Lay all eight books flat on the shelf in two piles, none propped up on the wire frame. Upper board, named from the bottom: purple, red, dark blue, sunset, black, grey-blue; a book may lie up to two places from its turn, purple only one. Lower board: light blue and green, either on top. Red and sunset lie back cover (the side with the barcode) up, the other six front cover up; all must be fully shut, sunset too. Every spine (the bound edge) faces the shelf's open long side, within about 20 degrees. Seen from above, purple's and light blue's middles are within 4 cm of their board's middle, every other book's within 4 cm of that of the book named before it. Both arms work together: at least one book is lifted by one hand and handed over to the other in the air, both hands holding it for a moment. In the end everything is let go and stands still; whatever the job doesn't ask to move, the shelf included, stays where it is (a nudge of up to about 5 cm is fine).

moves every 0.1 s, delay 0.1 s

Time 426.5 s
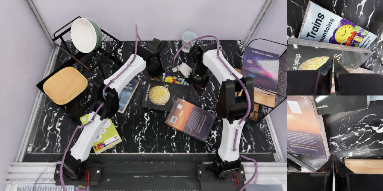C560 R564722377492599488552514584000 L520724403531589532592463513000

R495532495497499502500 L498517498491490495500
R496533499 L497519496490489494500
R496528504 L498513498492491494500
R497524506 L497514500494493495500
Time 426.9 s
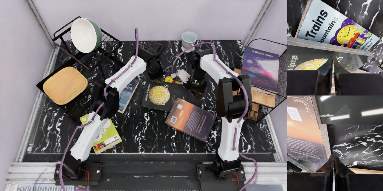C560 R563730374490598483551519584000 L521728401531590529590462520000

R497521506 L496509503497495496500
R498519504 L496508505499496497500
R498514503 L495506504499497498500
R498513502 L495506503
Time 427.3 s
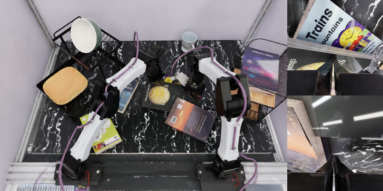C560 R562737375490598484550519584000 L522733401533591526588460526000

R498512502 L495508502
R498512501 L494510502
R498511501 L494510501
R498507501 L493512500
